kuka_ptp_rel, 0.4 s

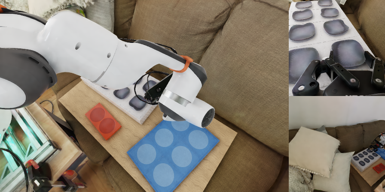R joints -35 92 -11 -48 59 92 30, 551 -216 259, 13 85 -51, 99 -16 0, 72. Camera 278 -518 880, 30 42 -86, 70 -71 -11

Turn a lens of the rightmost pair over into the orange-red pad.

PTP_REL {A1 1.11, A2 -8.85, A3 -0.27, A4 -12.01, A5 -0.47, A6 1.04, A7 -11.43}
GRIP(32.8)
